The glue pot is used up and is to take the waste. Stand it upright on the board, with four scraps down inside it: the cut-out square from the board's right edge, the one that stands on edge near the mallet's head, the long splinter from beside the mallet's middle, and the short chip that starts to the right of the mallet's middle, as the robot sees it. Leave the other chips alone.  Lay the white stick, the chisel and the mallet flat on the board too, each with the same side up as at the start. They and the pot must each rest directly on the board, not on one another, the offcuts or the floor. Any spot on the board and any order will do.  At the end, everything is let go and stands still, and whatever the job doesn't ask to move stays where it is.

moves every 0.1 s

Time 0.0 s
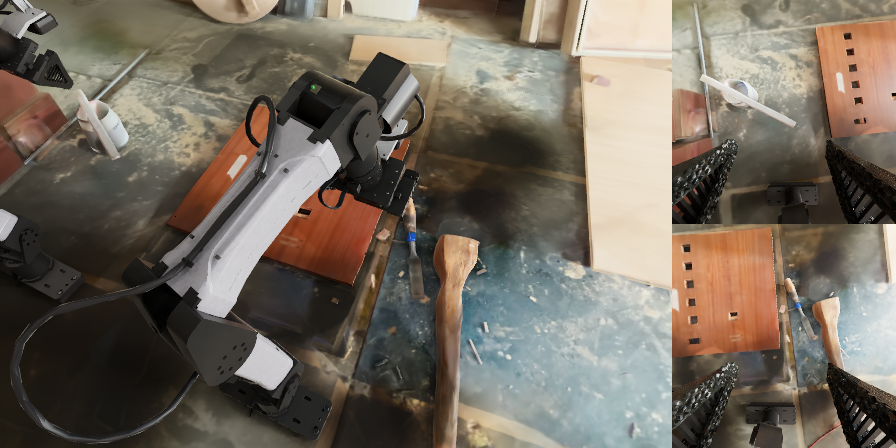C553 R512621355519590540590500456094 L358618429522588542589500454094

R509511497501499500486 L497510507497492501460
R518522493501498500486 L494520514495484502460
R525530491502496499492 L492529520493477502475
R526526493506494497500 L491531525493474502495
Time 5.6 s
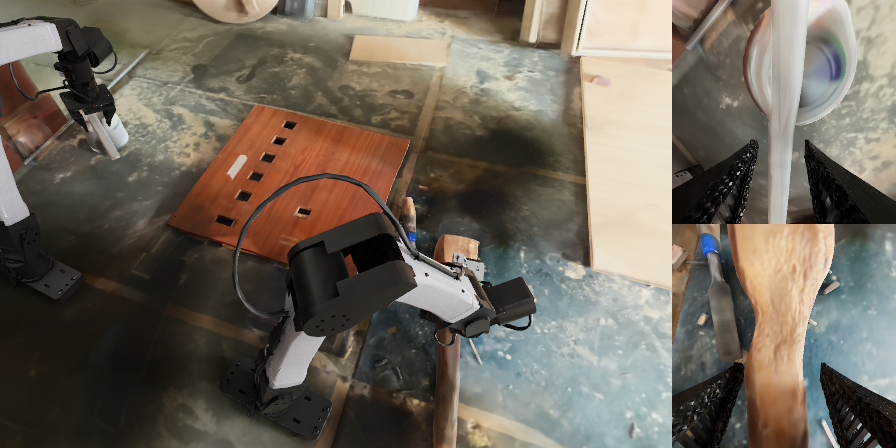C553 R557691342512583554597501476080 L344671456479598502577516562051

R498503503 L499497502
R498503503 L500496501
R498503501 L500496500
R499503499 L500495500
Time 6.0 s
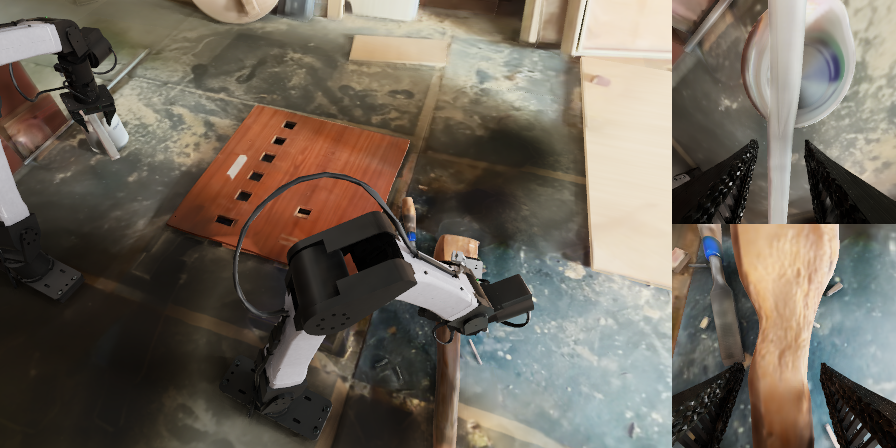C553 R556692343512583554597502476080 L344671456479598504578515561051

R500502498 L500496500
L500498500
hold
hold
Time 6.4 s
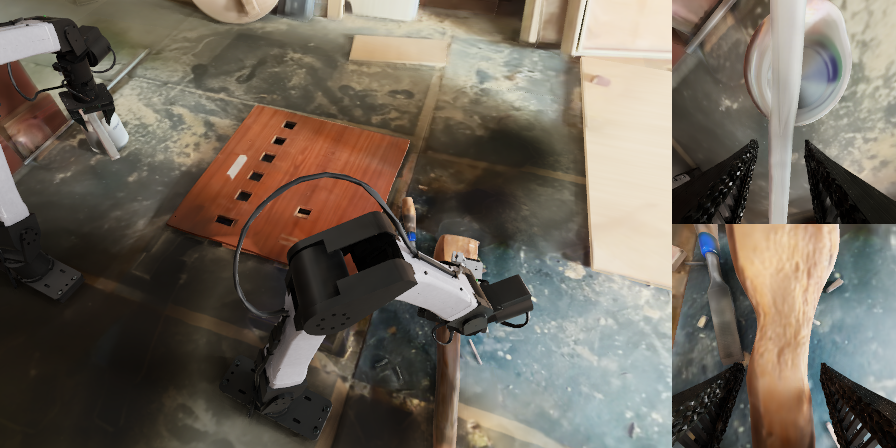C553 R556692343512584553597502475080 L344670456479598504578514561051

hold
R500500500500500500460 L500500500500500500460
R500500500500500500460 L500500500500500500460
R500500500500500500460 L500500500500500500469
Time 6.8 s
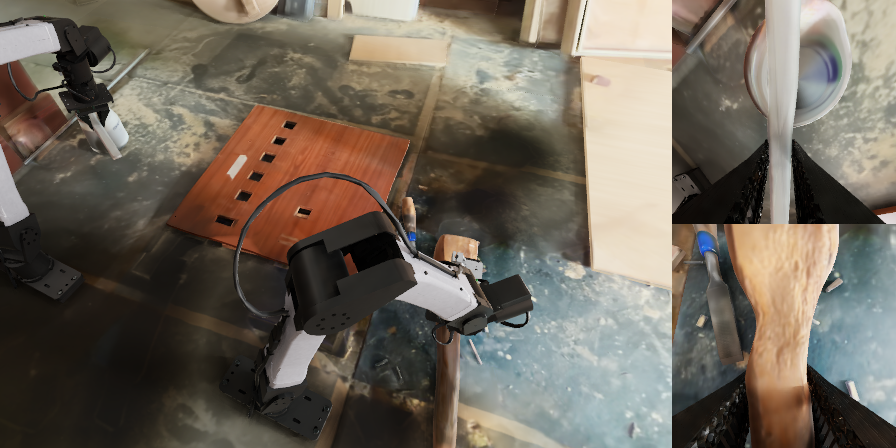C553 R556692342512584553597502475046 L344670456479598504578514561025

R500500500501500500460 L500500500500500500477
R500500500501500500460 L500500500500500500477
R500500500500500500460 L500500500500500500477
R500476500 L506478498500501500490
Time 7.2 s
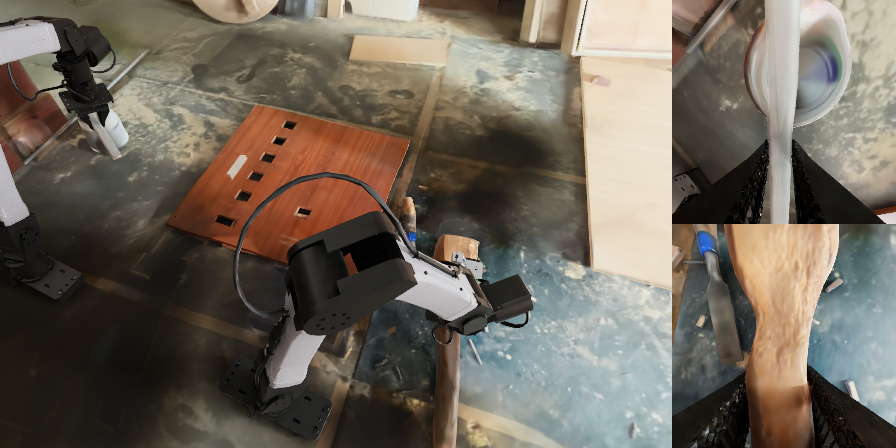C553 R556692342512584553597502475046 L344670456479598504578514561025

R500452500 L511455497500503500490
R501438501 L519456494500506499490
R504424503502500497490 L525469489499508499490
R509429506505499493490 L520491482495507500490
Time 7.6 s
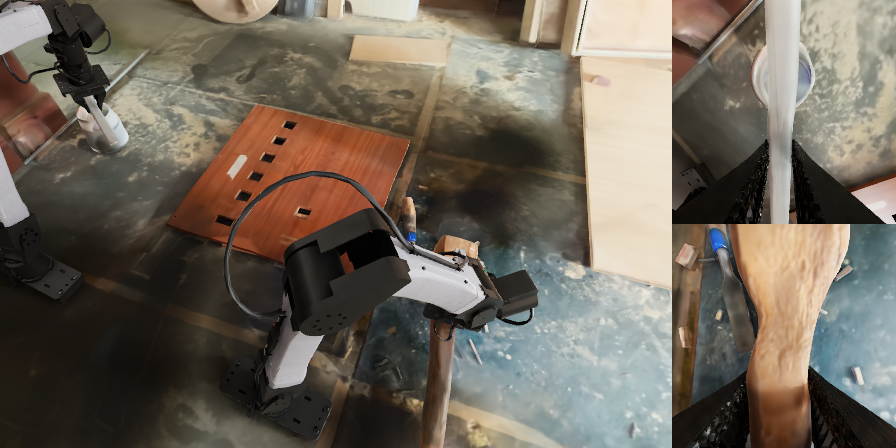C553 R553687340505588548596509473046 L348658458480597510580510558025

R512422509507499490490 L522499483494508501490
R511431509507498490490 L516501488495506500490
R503430517507499491490 L523501486496509500490
R497427526507500490490 L531502484496511499490
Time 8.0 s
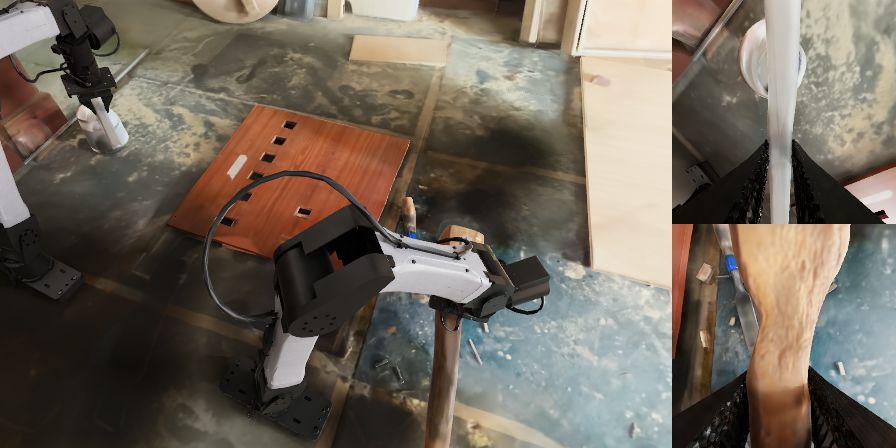C553 R553679341505588547596509473045 L353658455480598510584512553025

R498432525507500489490 L526503486496509499490
R501435524508500489490 L521503487497508499490
R499444528509503489490 L526505486497510499490
R494451535508504489490 L536507484497513499490
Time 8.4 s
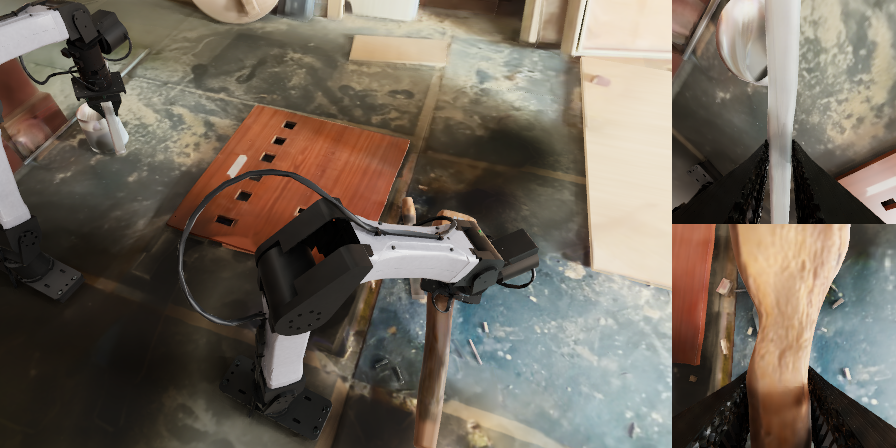C553 R549674347504589546596509472045 L360659452480598510588513545025

R489454543508505488490 L546507484498516498490
R485458548509504488490 L550509485499518497490
R487462546510506489490 L548512486499517497490
R492463544510508489490 L547513487499517497490
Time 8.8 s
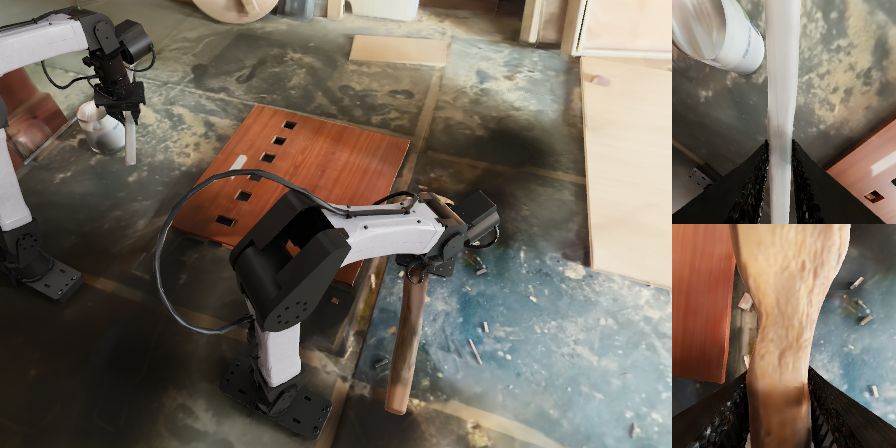C553 R539674359504590543595509472045 L374661447482598513595514528025

R495462545511509487490 L549514488499517496490
R496460547511509486490 L550518488499517496490
R496458549512508486490 L549521487498517497490
R497456550513509486490 L548525487497517497490
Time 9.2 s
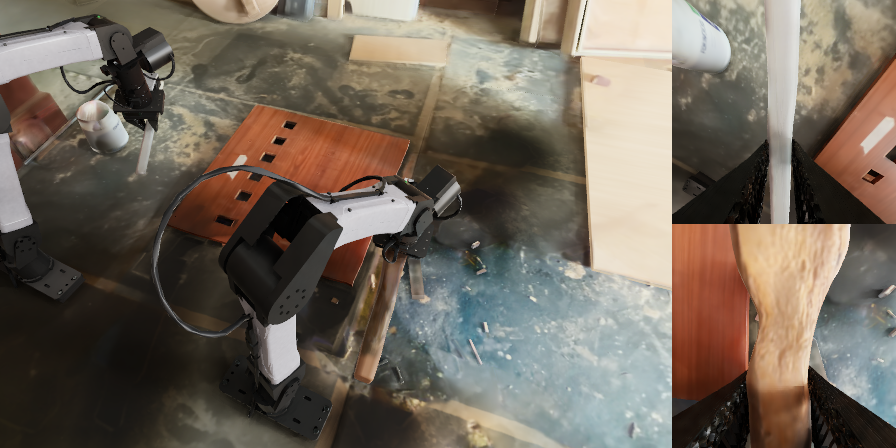C553 R531676369506591540594508468045 L385662444486598517598511513025

R498457550514509487490 L549529487496517498490
R499458551514509487490 L549533487496517499490
R499460552514509488490 L550535487495518499490
R499461555514510488490 L551533487496518498490
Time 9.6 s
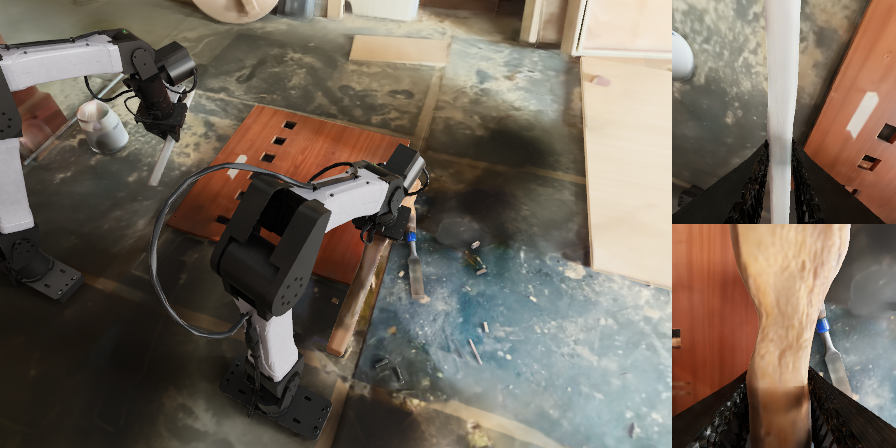C553 R522676380511592538593504464045 L400667439491598519599511494024

R500462558514510489490 L551530487496518498490
R502460562515510489490 L553528488497518497490
R503456565516510489490 L554526489498518497490
R511453554518508488490 L542521493498513497490
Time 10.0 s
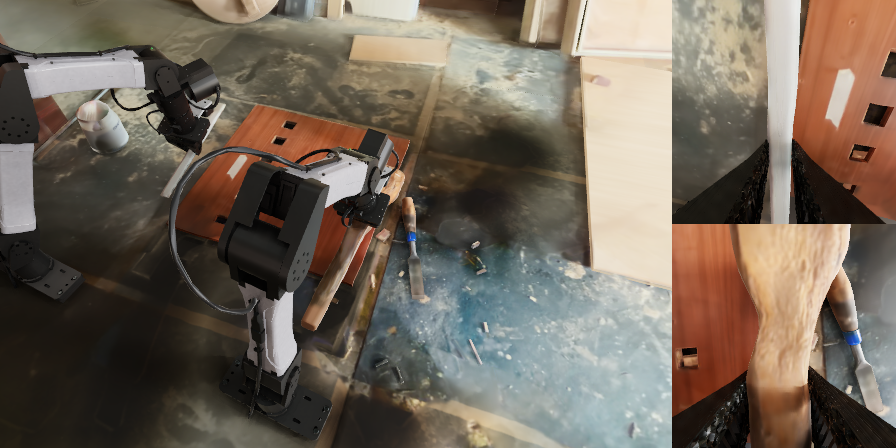C553 R514679390513593535592503460045 L412673435494598519597510477024

R510453554518508489490 L541521493498513497490
R507454555517509489490 L538528493498512497490
R502456562516509489490 L541537492498512497490
R495457565516508490490 L534546492497510498490
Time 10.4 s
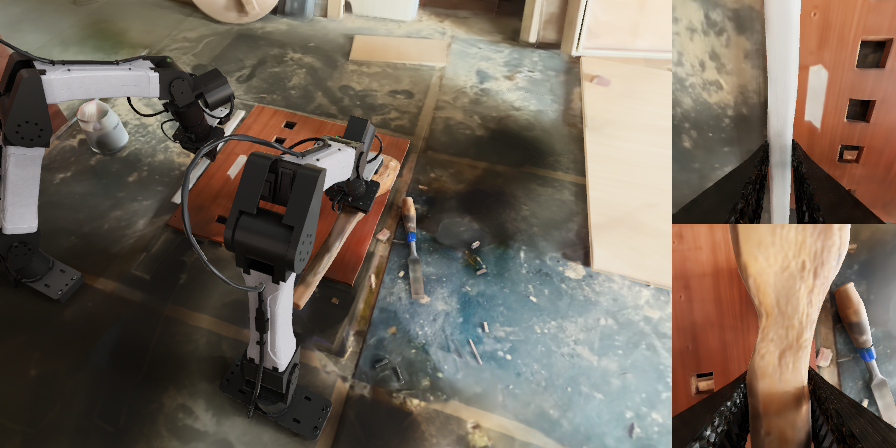C553 R510679400517592536590500456045 L420678434497598520594509467024

R492457564516508491490 L526550493497507498490
R493456562515509492490 L517540496497504499490
R495457560514510492490 L511531495496503499490
R495457558514510492490 L510522496497502499490
